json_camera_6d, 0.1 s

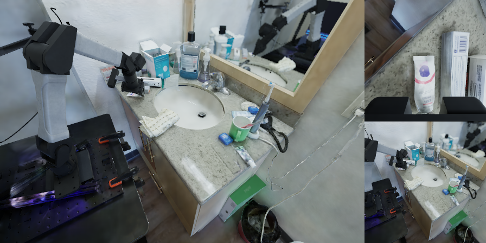R -211 -147 850, -14 32 94, 13 -93 33, 9. Camera 518, 1 -71 -70
{"arm": {"position": [-0.211, -0.147, 0.850], "rotation": [-0.982, -0.165, -0.094, 0.125, -0.934, 0.334], "gripper": 0.009}}

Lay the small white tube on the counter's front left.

{"arm": {"position": [-0.210, -0.164, 0.846], "rotation": [-0.987, -0.135, -0.089, 0.106, -0.955, 0.276], "gripper": 0.007}}
